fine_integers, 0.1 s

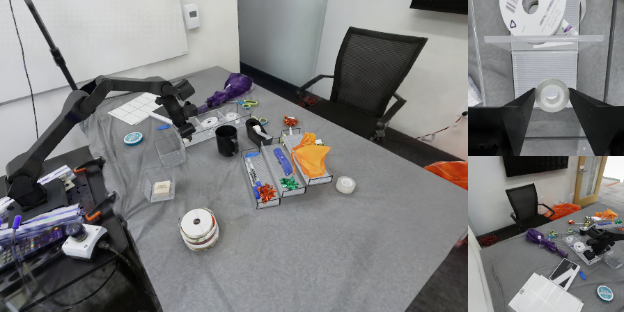R 548 56 25, 23 -3 -97, -11 -99 0, 49. Camera 271 -740 606, 40 63 -66, 82 -58 -5
54777,5552,2534,31019,-1748,3564,4863

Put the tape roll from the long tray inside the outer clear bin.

54744,5563,2540,31018,-1747,3546,3984
